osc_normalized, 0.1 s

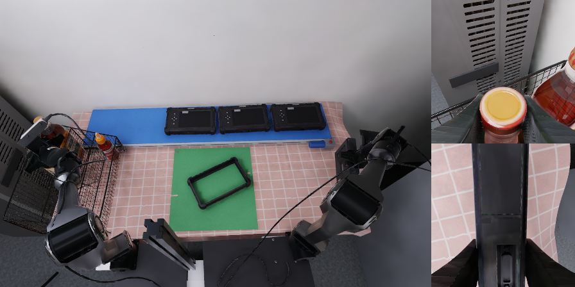R 230 -502 159, 17 -4 -98, -23 -97 0, 35. L 293 555 267, 46 78 -43, 86 -51 -1, 29. Camera -140 -20 965, 51 -1 -86, -5 -100 -2

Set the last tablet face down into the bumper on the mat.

[0.000, 0.000, 0.000, 0.000, 0.000, 0.000, 1.00, 0.001, -0.003, 0.004, 0.000, 0.000, 0.000, 1.00]
